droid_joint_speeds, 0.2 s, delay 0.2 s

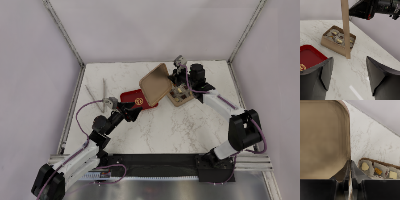R joints 21 89 63 9 -22 -7, 417 -74 244, 68 69 -26, 71 -70 0, 2. L joints -30 43 11 40 12 -24, 237 109 238, 73 -67 14, -66 -64 39, 60. Camera -164 13 974, 51 3 -86, 0 -100 -3

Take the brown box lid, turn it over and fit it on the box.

[-0.01, -0.01, 0.01, 0.00, -0.03, 0.01, 1.00, -0.02, 0.42, 0.31, 0.01, 0.04, 0.01, 0.29]
